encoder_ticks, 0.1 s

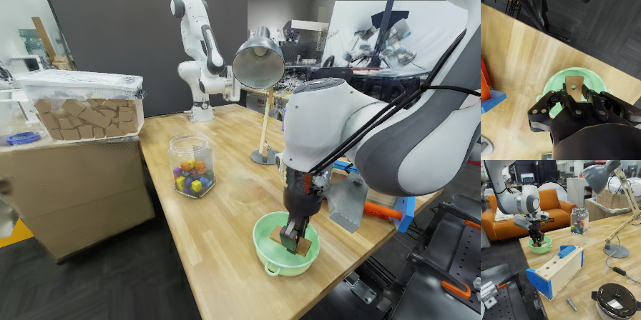R joints 24 25 14 -135 -13 158 32, 381 315 50, -3 -1 -100, -27 96 0, 43. Camera 226 590 437, 69 -53 -49, -61 -79 -2
2316,2337,2206,510,1896,3850,2416,43

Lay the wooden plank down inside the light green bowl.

2345,2381,2172,531,1872,3893,2452,3
